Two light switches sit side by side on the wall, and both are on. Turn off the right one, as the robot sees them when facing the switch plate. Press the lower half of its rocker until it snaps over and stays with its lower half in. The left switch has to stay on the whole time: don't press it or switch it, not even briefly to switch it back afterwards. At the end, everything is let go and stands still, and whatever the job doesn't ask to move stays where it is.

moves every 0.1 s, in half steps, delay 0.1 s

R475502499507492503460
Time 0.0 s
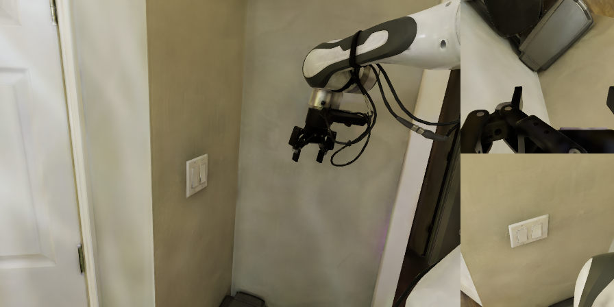C513 R560551442486599506407489464088e600483322

R449504498512486508460
R422506498519478512460
R405506493522472516460
R418504490520474516460
R418502488522474516460
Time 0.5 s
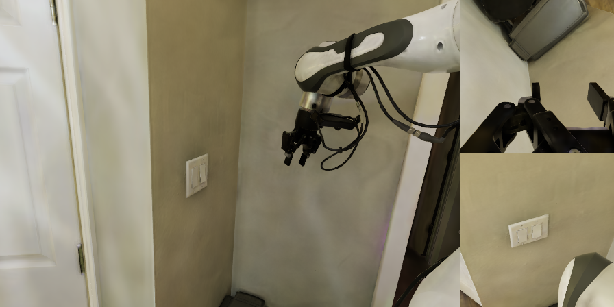C513 R549552443481598512412489454049e601483322

R416500491524472518460
R427500491522476516466
R420502490522474516476
R416502491522472516486
R427500493519474514500
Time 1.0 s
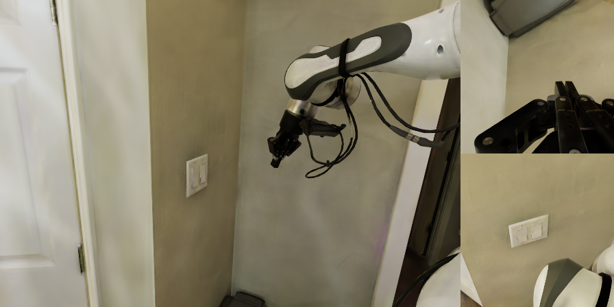C513 R534553443471594520421488440002e602484321

R421500494522474516500
R416500497524472518500
R426500499522476516500
R422504500521474514500
R417504505521474514500
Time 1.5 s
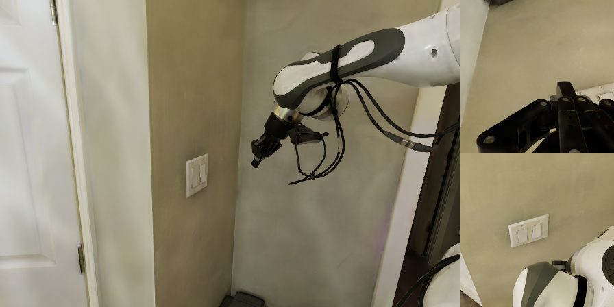C513 R517553442458587526434491425000e602484322

R426504509519476514500
R429506513519478512500
R438506515519478512500
R444504514517480511500
R451502512514482509500
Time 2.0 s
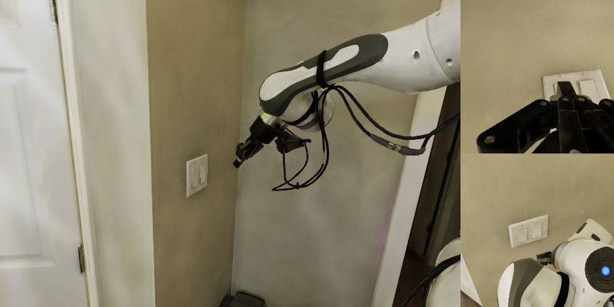C513 R504554443449581528445494417000e600483326

R466500511512488508500
R470498514511490506500
R475496515509492506500
R476496513509492504500
R477496515509492504500
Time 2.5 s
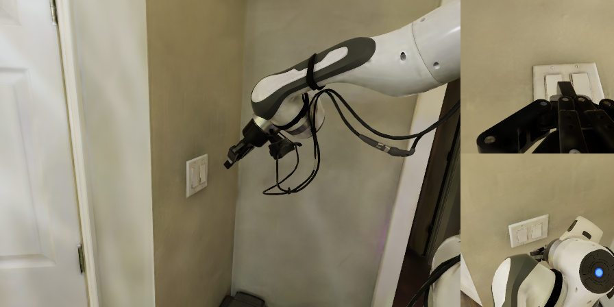C513 R498555443444577529451497413000e598483329

R477494515507492505500
R477494517507492505500
R477492517507494505500
R483492518507496505500
R487492517505498503500
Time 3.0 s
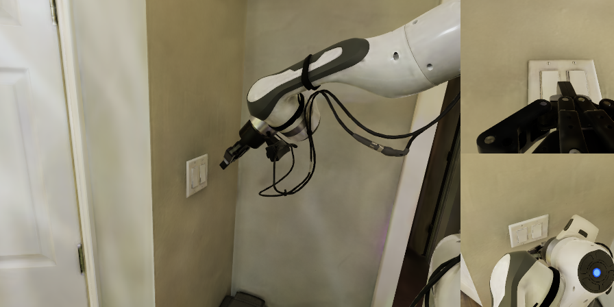C513 R494555443441576529455499411000e597483330

R493492516
R495490515
R495490513
R495492513
R494494511
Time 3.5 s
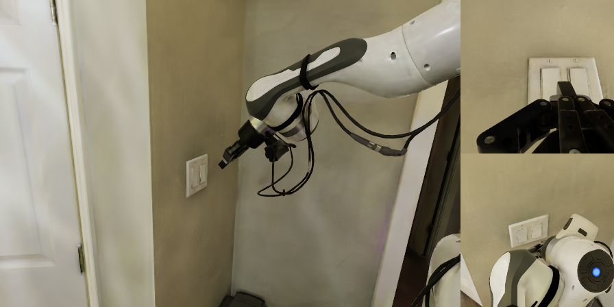C513 R494554444441575529455499411000e597483331

R496496509
R497500505
hold
hold
hold
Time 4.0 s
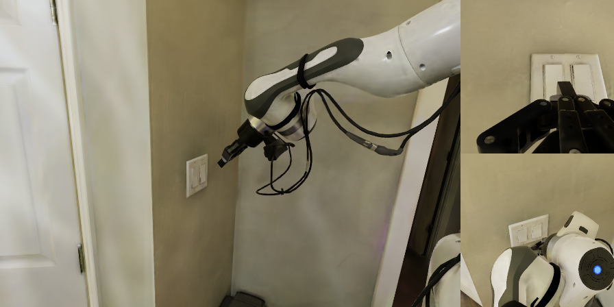C513 R493554445440575530455500411000e595483332

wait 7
R491526504
R480552510
R480554510
R473568516
R471566518
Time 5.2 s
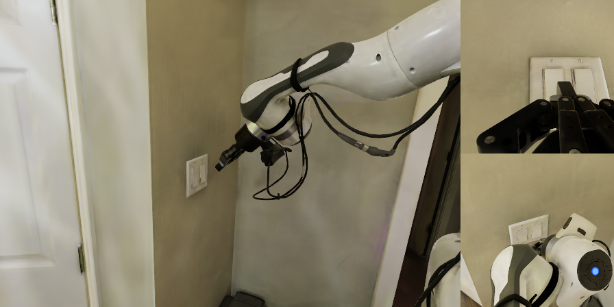C513 R491560446440574529455499411000e592483334

R470560521
R477542519
R476530521
R474520522
R473516520
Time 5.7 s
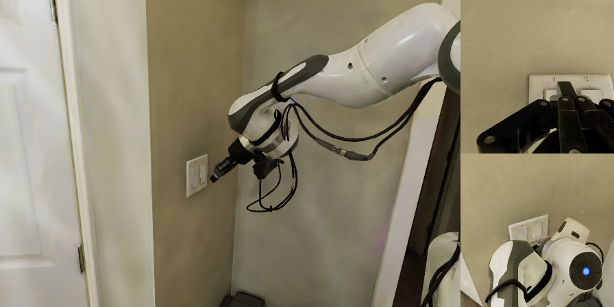C513 R486569448440575529455499411000e585484339

R479512517
R481510516
R481508516
R482506514
R482504514
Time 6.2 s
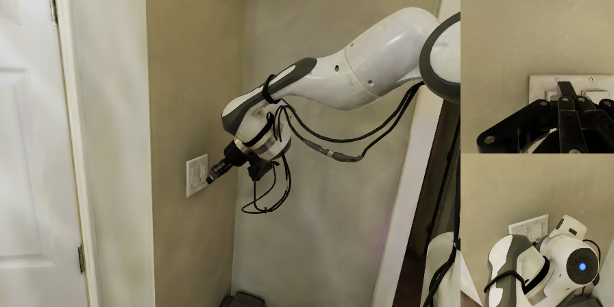C513 R484570450440575529455499411000e582484341

R484502511
R486502511
R486502511
R487502509
R487502509
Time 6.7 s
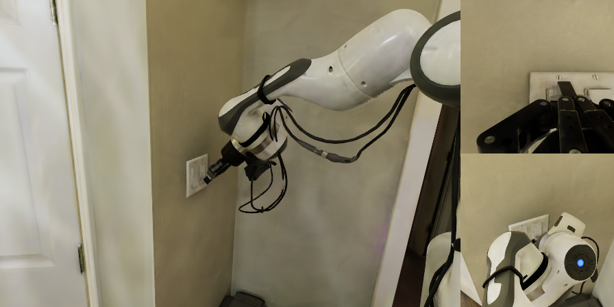C513 R482571451440574530455500411000e580485342

R489502508
R491502506
R493502506
R495502503
R495502503
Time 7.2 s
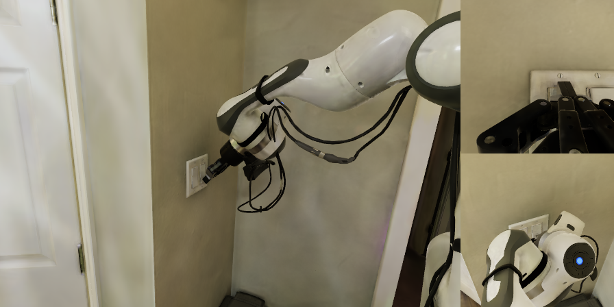C513 R481571452440574530455500411000e579485342

R495502503
R495502503
R495502503
R495500503
R495500503
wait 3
R514492491
R529486484
R555458470500498500540
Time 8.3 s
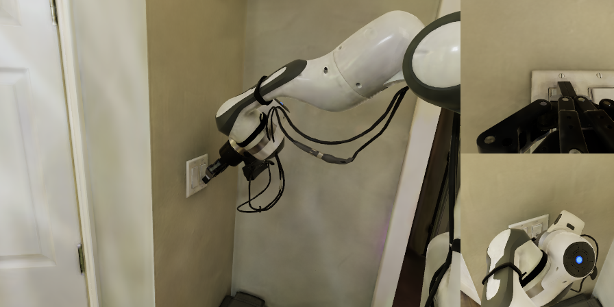C513 R481571452440575530455500411000e580485341

R579432457500498500540
R593408448498500500540
R597396435496498501540
R577426437494498501540
R556462444494498499540
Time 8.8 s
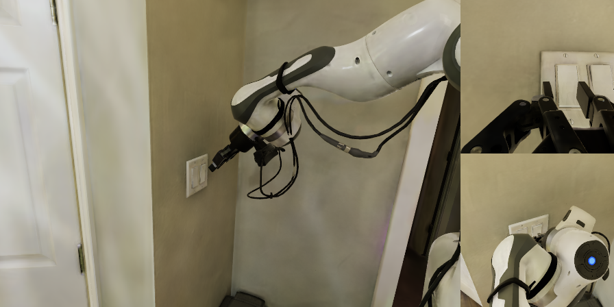C513 R489557452440573532455502411037e588483337

R537496454495500497540
R527516462495500495537
R522520469495500495528
R523516473497500495518
R522510477497500496509
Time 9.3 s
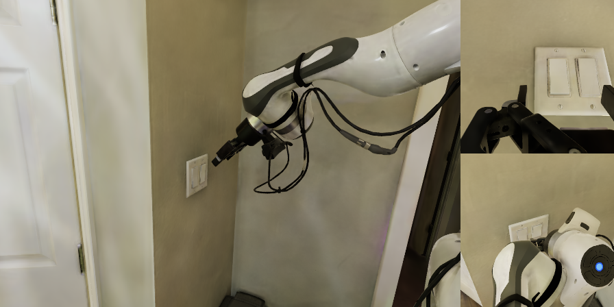C513 R493554447440574530456501410088e595483333

R517502482
R510496488
R505496495
hold
R496502503
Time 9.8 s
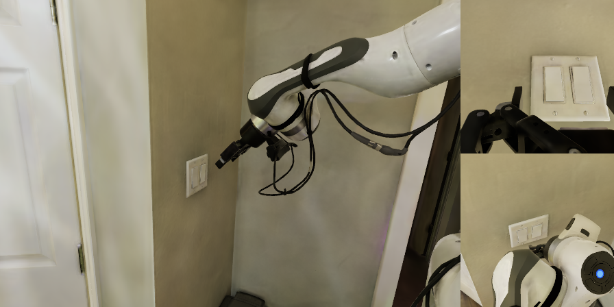C513 R495554445440574530456500410088e598483331

R497502505
R495502505
R497502505
R497502505
R497502505
R497502505
R497502505
R497500505
R497498505
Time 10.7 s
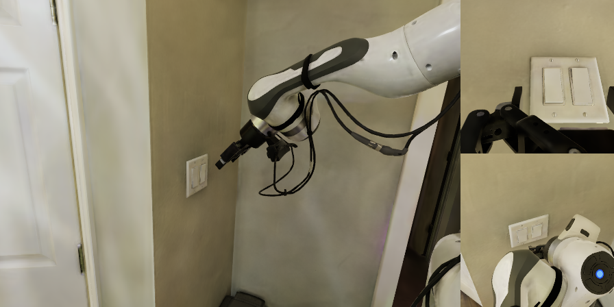C513 R495555444440575529456500410088e598483331

R497496505
R497494505
R497496505
R498498502
hold
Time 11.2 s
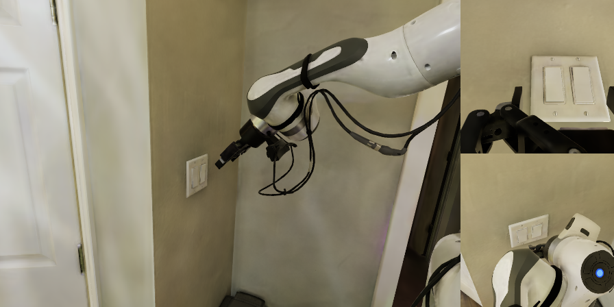C513 R495554445440575530456500410088e597483331

hold
hold
hold
hold
hold
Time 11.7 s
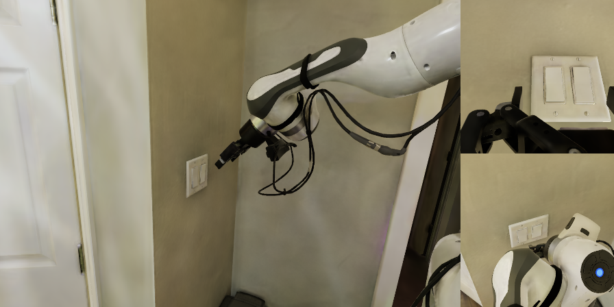C513 R495554445440575530456500410088e597483331

hold
hold
hold
hold
hold
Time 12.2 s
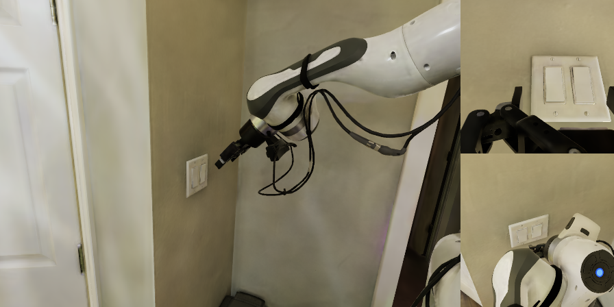C513 R495554445440575530456500410088e597483331

hold
hold
hold
hold
hold
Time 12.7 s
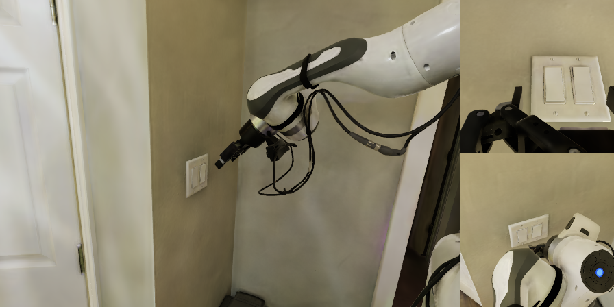C513 R495554445440575530456500410088e597483331

done
